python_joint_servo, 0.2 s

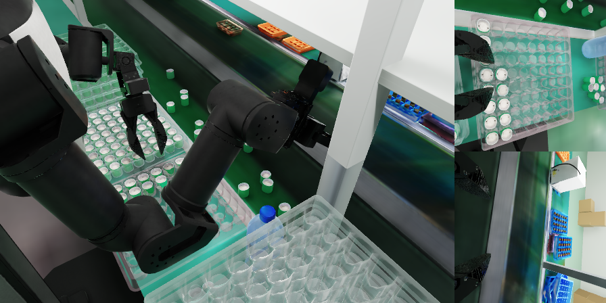R joints -21 -7 1 -122 -2 83 11, 594 -228 219, 80 11 -59, 15 -99 1, 92. L joints -10 46 -45 -144 -23 63 -72, 247 57 110, -5 -50 -87, -100 9 0, 42. Camera 51 -633 756, 39 62 -68, 84 -54 -1
right.servo_j([-0.363, -0.124, 0.014, -2.132, -0.027, 1.450, 0.201])
right.gripper.move(0.092)
left.servo_j([-0.181, 0.809, -0.790, -2.515, -0.402, 1.092, -1.251])
left.gripper.move(0.042)

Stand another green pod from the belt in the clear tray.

left.servo_j([-0.154, 0.851, -0.727, -2.547, -0.373, 1.079, -1.264])
left.gripper.move(0.043)
